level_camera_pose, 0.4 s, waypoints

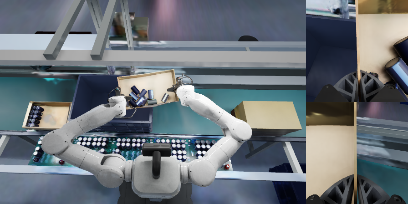R 139 886 703, -13 62 78, 98 -1 17, 3. L -225 891 628, -13 68 72, 99 1 17, 3. Camera 1369, -1 84 55, 100 2 0
R535722426487562578598499517003 L444723407487568572599501517003

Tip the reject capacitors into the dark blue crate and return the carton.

R528720429485560579598499520000 L438721408485566574598501518000
